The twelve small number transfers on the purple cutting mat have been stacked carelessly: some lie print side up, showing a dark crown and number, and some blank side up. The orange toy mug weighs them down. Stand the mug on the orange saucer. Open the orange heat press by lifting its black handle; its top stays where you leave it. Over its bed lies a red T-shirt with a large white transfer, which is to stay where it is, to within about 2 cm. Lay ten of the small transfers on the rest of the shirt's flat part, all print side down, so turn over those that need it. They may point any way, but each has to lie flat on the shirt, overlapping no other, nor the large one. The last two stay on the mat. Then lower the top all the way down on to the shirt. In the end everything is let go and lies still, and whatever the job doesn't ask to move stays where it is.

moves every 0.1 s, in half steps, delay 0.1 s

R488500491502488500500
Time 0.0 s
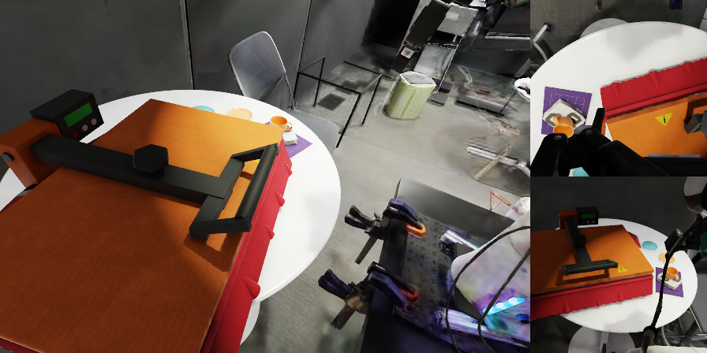C543 R560543369475597498451486414085e661469286

R477500485504478498500
R451500466508452496500
R430500455512432495500
R410502444516410493500
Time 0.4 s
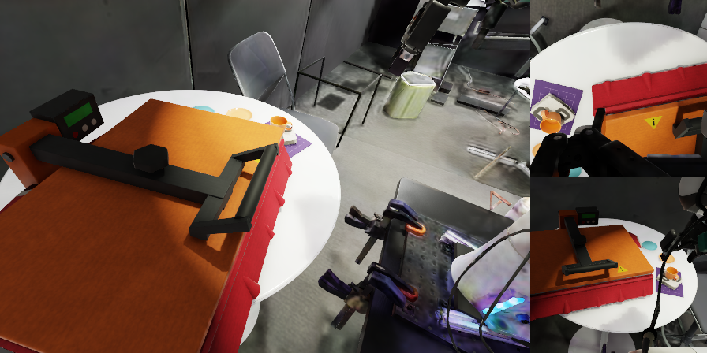C543 R555543364476597496467488406085e661468289

R399504439520398493500
R395510441522392491500
R392516445522388491500
R384530443522390491495
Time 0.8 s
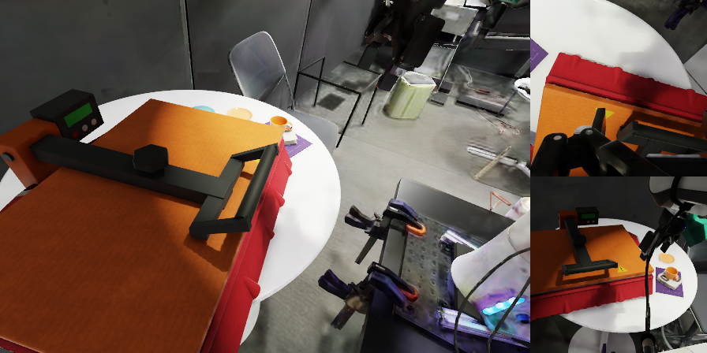C543 R539545351483598494526499404085e655464301

R377542438522392491495
R369564436522396493489
R367582434520398493493
R367596434520400491488
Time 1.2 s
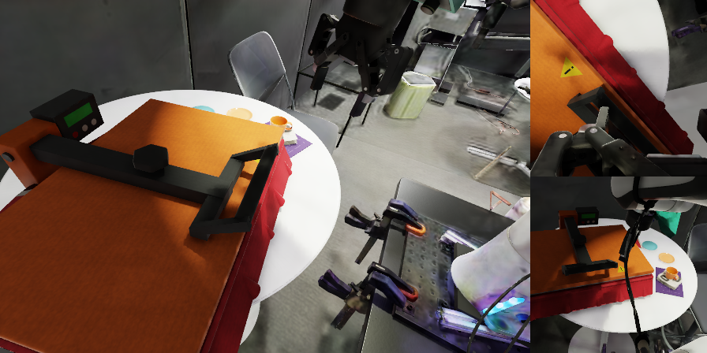C543 R521554338489599496572506431073e640459309

R369606438520402491494
R386602453518416493490
R405598466516430495500
R433590487510454496493
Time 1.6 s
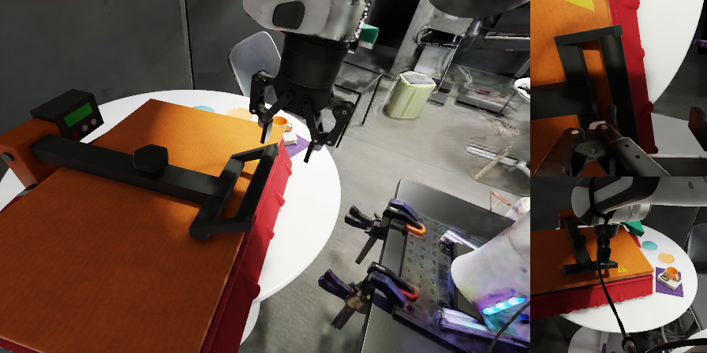C543 R506570329493600500594506466063e620457311

R454580500506474498500
R470562507504488502495
R480548507502494502500
R486532503
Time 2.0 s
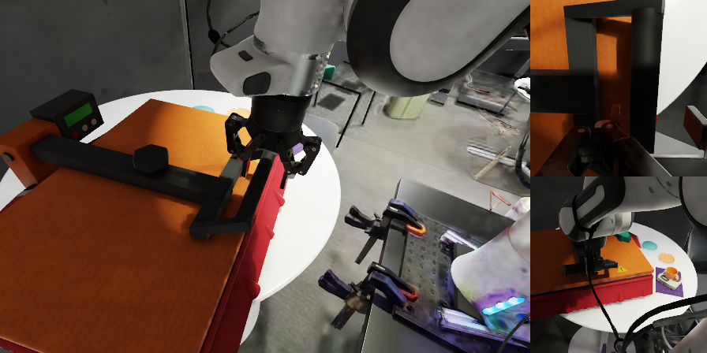C543 R503581329495600503596505473058e609457310

R488520501
R490512502
R490508500
R492504500
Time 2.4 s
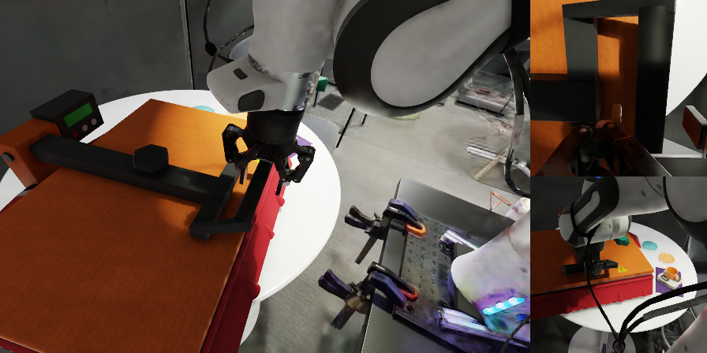C543 R502584329495600503596505473058e606458310

R492502500
R494500500498498504460
R494498500498498504460
R494498500498498504460
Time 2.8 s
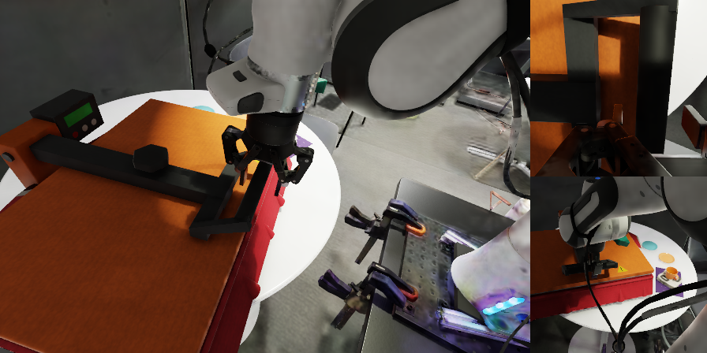C543 R502584329495600503596506473041e606458310

R494498500498498504460
R496498500498498504464
R502500498498498502473
R502500498498500502473
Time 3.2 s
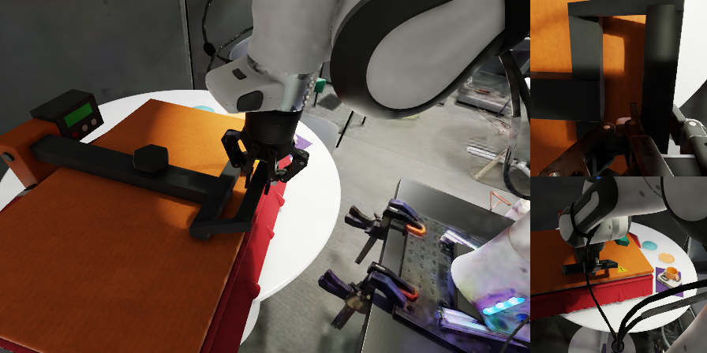C543 R501584329494600502596507474027e606458310

R502500498500500502473
R498482500
R496464502
R490440504
R486416503
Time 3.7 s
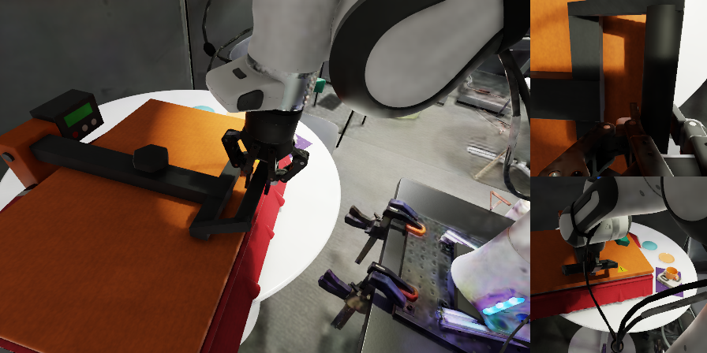C543 R501583329494600502596506474027e607458310

R480394505
R476380507
R470376509502500506490
R467378511504500508490
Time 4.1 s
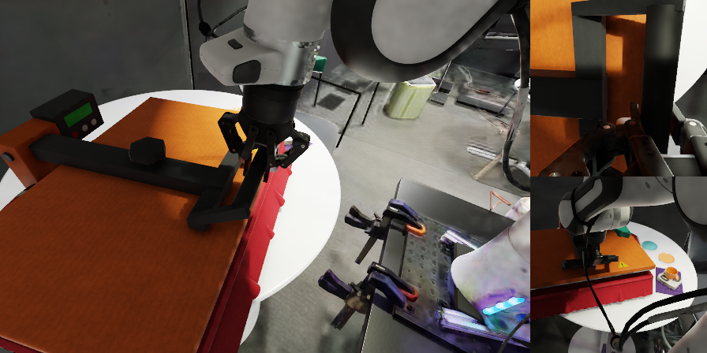C543 R499573330494600501596506474027e610457310

R463382510506500510490
R459384512505500512490
R457384514507500514490
R453384514507500514490
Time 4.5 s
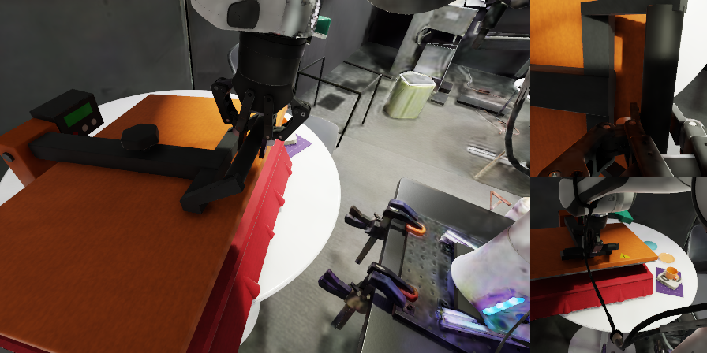C543 R496561330491600501596509474028e614457311

R449382516509500516490
R445382518509500516490
R441384519511500517490
R439386519511502517490
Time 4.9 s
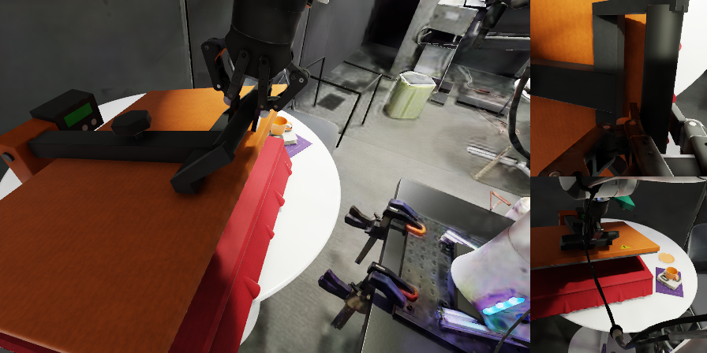C543 R492550331485599501596515474027e617456311

R435388521511502517490
R431390521511502517490
R427392523511502517490
R425394525511502517490
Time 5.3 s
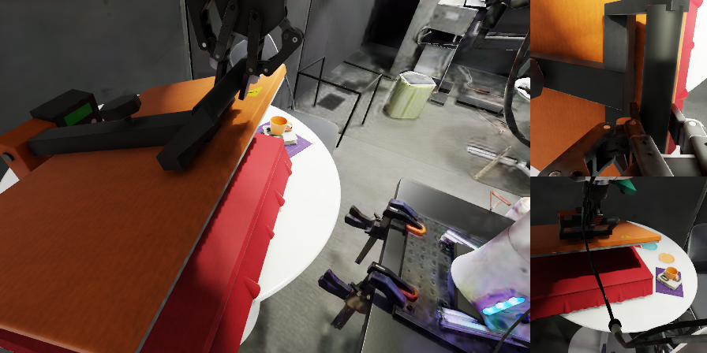C543 R486537333479598503594521475027e618456311

R421396524511502517490
R419400524511502517490
R417404526511502515490
R415408526509502514490
